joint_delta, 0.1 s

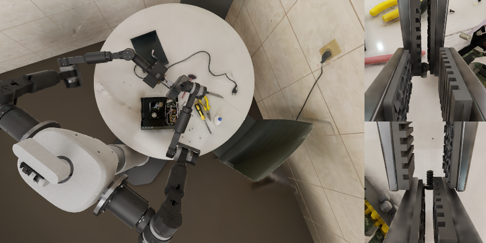R joints -58 102 80 -75 17 103 -70, 548 -40 79, 1 37 -93, 100 -1 0, 5. L joints -121 -84 143 -74 -88 47 69, 547 -14 81, -1 -92 -38, -100 1 0, 15. Camera 298 -293 1338, 10 7 -99, 58 -81 0

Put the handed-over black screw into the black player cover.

R499500499497500498498497 L502500498498501495501493
